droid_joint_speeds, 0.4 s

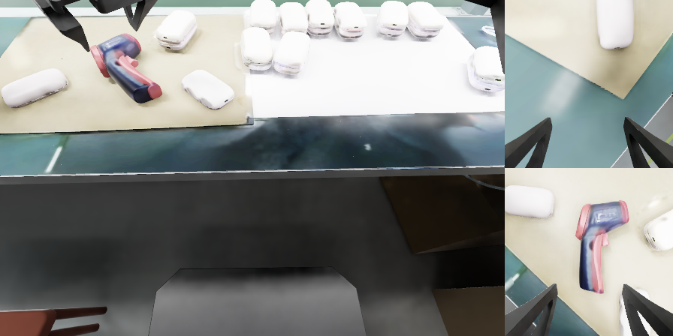R joints -96 -9 85 -88 -92 -51 71, 527 206 113, 29 31 -91, 72 -70 -1, 67. L joints 118 -76 -116 65 104 -67 -85, 501 522 107, 14 -21 -97, -83 -56 0, 73. Torso joints 200. Base. Camera 219 23 279, 50 -2 -86, -1 -100 1

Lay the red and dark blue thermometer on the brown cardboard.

done
